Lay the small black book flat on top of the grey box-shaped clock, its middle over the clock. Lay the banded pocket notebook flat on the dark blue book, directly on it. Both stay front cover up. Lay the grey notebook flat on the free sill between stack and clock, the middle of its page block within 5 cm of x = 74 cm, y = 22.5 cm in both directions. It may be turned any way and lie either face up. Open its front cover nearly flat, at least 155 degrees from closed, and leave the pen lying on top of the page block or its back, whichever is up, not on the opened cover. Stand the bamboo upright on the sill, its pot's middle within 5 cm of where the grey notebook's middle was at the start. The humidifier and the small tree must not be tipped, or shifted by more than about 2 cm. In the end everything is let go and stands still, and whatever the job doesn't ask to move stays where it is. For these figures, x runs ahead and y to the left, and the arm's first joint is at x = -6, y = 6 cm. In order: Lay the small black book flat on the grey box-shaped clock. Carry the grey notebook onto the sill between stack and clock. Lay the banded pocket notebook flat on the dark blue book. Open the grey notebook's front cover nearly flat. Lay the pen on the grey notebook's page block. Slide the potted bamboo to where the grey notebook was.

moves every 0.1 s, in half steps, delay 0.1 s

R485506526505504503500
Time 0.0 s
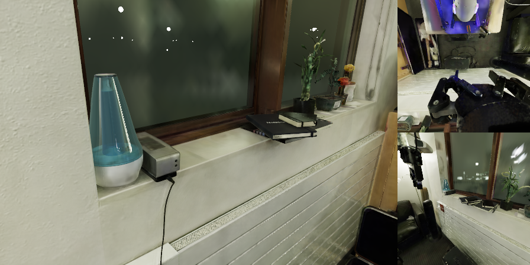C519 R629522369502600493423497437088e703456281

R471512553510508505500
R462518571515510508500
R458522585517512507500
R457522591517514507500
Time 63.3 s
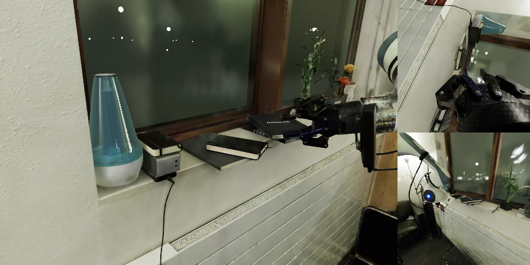C519 R554550409407521529475404489044e666456326

R505550515488522529500
R495552518490516522500
R490546520493514519500
R488538521495512516500
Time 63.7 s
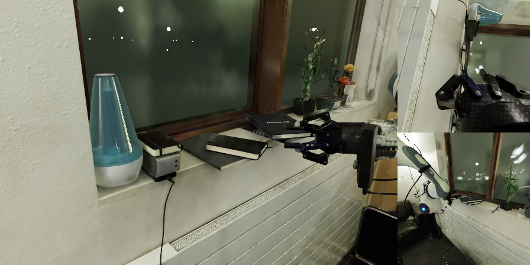C519 R556557410408509539489401497044e665459332

R486534517496510514500
R486530515495508512500
R485526513495506512500
R485524511497506511500
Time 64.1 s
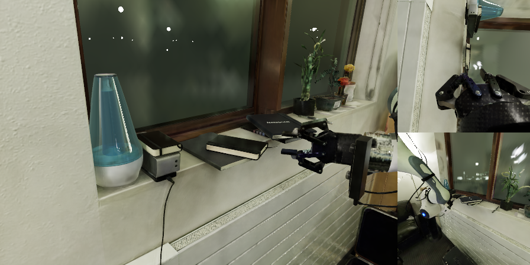C519 R555561411410505543494400498044e663461337

R485524511497506509500
R485524511497506509500
R487520511496504508500e494522535
R487514511497502505500e497518530
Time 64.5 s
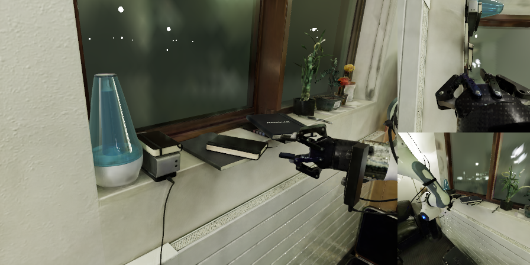C519 R555564411411502545498400499044e662463340

R489508512
R490504514
R490502514
R489502512
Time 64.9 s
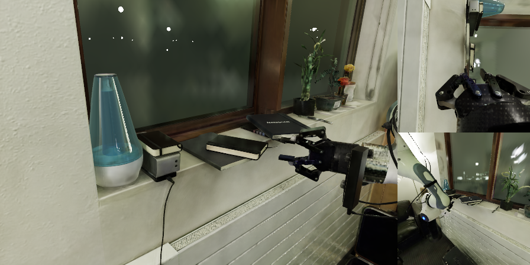C519 R555565411411501546498400499044e662464341

R491504511
R492504509
R495504506
hold
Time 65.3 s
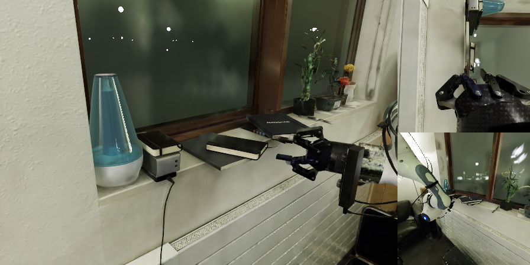C519 R553565413411500546499400499044e662465343

hold
R501498497
R501496497
R501496497
R501496497
R503496497
R503496497
R503496497
R503496497
R503496497
R503496497
R503498497
hold
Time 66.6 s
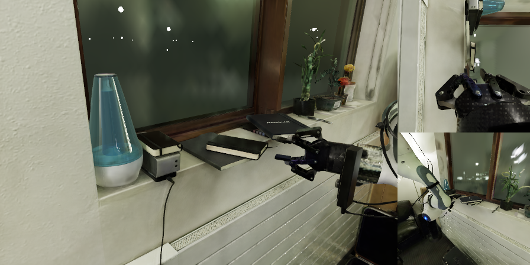C519 R553565413411500546500400500044e662465344

R503500497
hold
hold
hold
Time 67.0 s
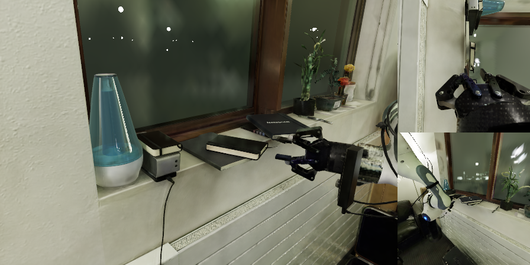C519 R553565413411500546500400500044e662465343

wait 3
R486502509
R473502515
R471502515
R464504518
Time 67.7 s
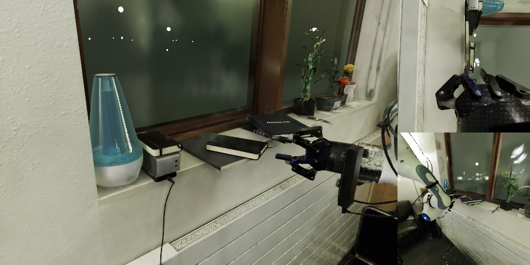C519 R553564413411499546500400499044e662465343

R460512519
R458516520
R464518518
R466520517
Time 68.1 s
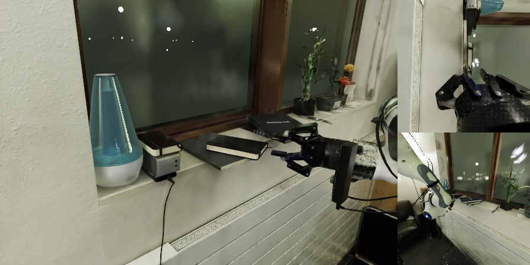C519 R550563414411499546500400499044e661465344

R466522519e493526538
R464520520e494528540
R465520522
R470520524
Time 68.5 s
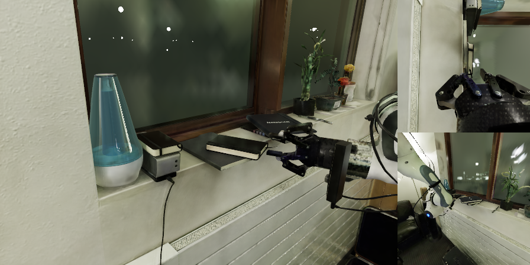C519 R547563415411499545501400500044e661467345

R476520522
R481520519
R484520516
R485520513
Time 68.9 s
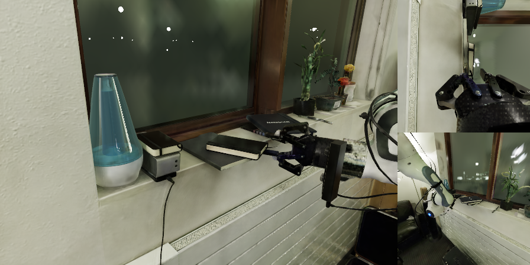C519 R545563416411499545501400500044e661468347

R487516512
R490512509
R495506506
hold
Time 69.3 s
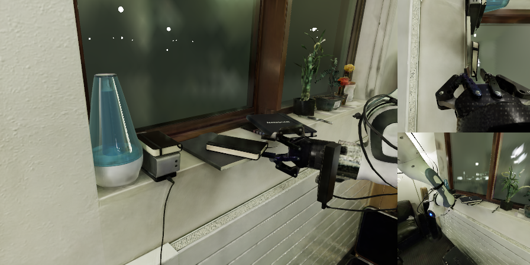C519 R544566418411500546500400500044e660470349

hold
R501496497
R503496497
R503496497
R503496497
R503496497
R503496497
R503496497
R503496497
R503496497
R503498497
R503498497
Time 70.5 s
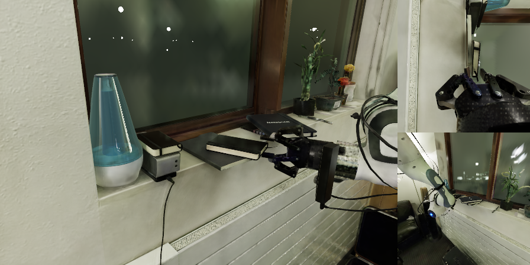C519 R543565418411500546500400500044e660470350

R503500497
R503500497
hold
hold
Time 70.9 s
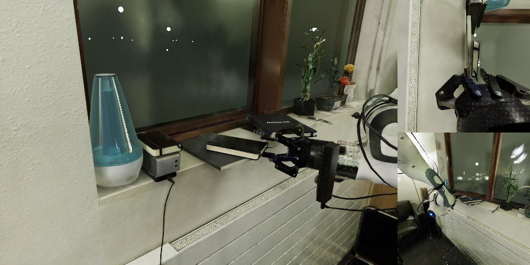C519 R544565417411501546499400500044e660470349

hold
R500500500499500503460
R500500500499500503460
R500500500499500503460
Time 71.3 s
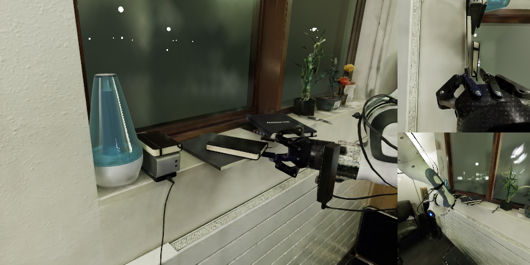C519 R544565417411501546499400500036e660470349

R500500500499500503469
R499500503499500503479
R498498501499500503482
R499498503499500503482
